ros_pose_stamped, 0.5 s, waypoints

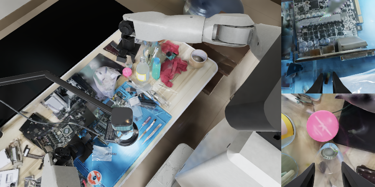R 637 -241 53, -10 15 -98, 93 37 -4, 39. L 481 181 16, 5 -54 -84, -99 6 -10, 14. Camera 186 186 941, 28 -32 -90, -75 -66 0
right_pose: {position: {x: 0.6366, y: -0.2410, z: 0.0525}, orientation: {x: -0.559, y: -0.824, z: -0.033, w: 0.083}}
right_gripper: {position: 0.0387}
left_pose: {position: {x: 0.4811, y: 0.1809, z: 0.0160}, orientation: {x: 0.648, y: -0.706, z: 0.228, w: 0.171}}
left_gripper: {position: 0.0142}

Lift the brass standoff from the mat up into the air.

right_gripper: {position: 0.0396}
left_pose: {position: {x: 0.4835, y: 0.1803, z: 0.0174}, orientation: {x: 0.645, y: -0.708, z: 0.231, w: 0.170}}
left_gripper: {position: 0.0159}
